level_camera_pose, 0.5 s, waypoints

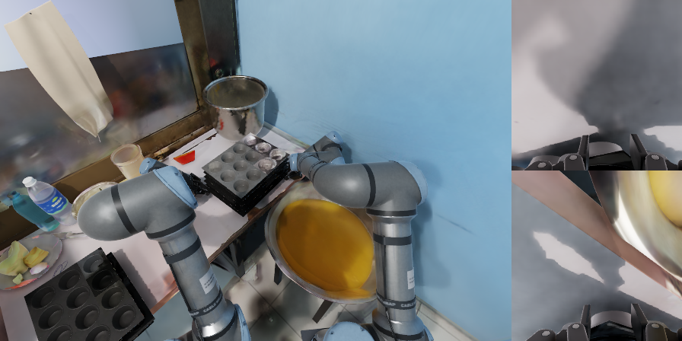R 132 921 816, -64 77 0, 0 0 -100, 41. L -262 918 724, 60 77 21, -33 1 94, 40. Camera 952, -2 73 68, 100 3 0
R533730454436577500500500400041 L434730431560577521467501594040

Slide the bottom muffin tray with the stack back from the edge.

R527729460435576499501500400040 L431730438561576521467501594040
